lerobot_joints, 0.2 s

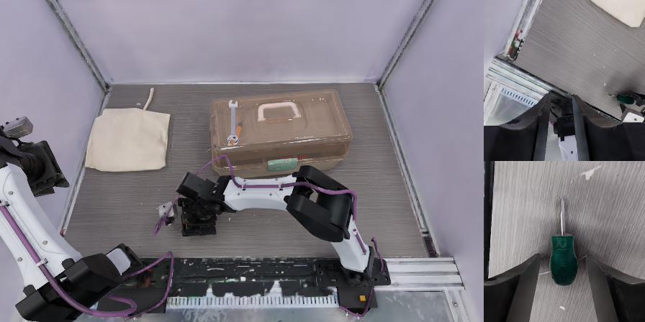R joints 67 120 81 -24 -17 -32, 146 136 22, -12 52 -85, 97 23 1, 61. L joints 40 66 86 -83 4 9, 164 433 278, 40 23 -89, 50 -87 0, 30. Camera -112 -5 864, 49 1 -87, -1 -100 -1
{"right_j1.pos": 67.3, "right_j2.pos": 120.3, "right_j3.pos": 81.1, "right_j4.pos": -23.8, "right_j5.pos": -17.1, "right_j6.pos": -32.1, "right_grip.pos": 68, "left_j1.pos": 39.6, "left_j2.pos": 66.4, "left_j3.pos": 86.3, "left_j4.pos": -82.7, "left_j5.pos": 4.1, "left_j6.pos": 8.5, "left_grip.pos": 33}

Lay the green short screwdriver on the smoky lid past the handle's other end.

{"right_j1.pos": 67.1, "right_j2.pos": 120.0, "right_j3.pos": 79.9, "right_j4.pos": -23.1, "right_j5.pos": -17.4, "right_j6.pos": -32.7, "right_grip.pos": 68, "left_j1.pos": 39.6, "left_j2.pos": 66.4, "left_j3.pos": 86.3, "left_j4.pos": -82.7, "left_j5.pos": 4.1, "left_j6.pos": 8.5, "left_grip.pos": 32}
